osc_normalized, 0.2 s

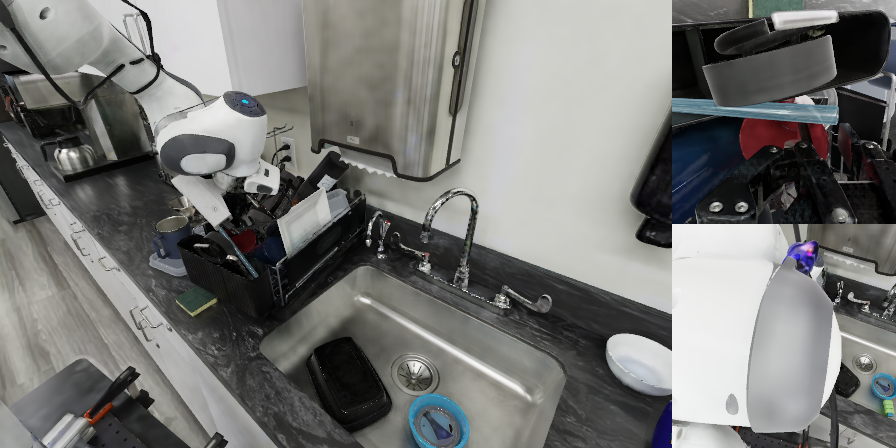R 507 124 334, 9 45 -89, 11 88 46, 29. Camera 71 -458 740, 73 46 -51, 52 -85 -3

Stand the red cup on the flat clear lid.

[0.000, -0.001, 0.002, -0.003, -0.005, -0.007, 1.00]
